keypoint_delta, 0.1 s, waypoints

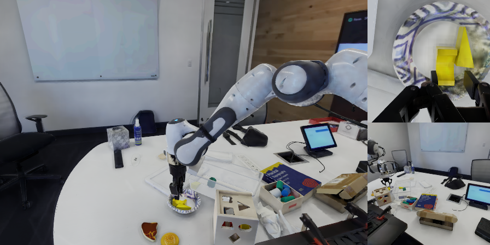R -5 616 746, 5 100 -3, -33 -1 -94, 41. Camera 681, 1 35 94, 100 -3 0

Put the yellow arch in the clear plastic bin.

R498504501500501505494501498
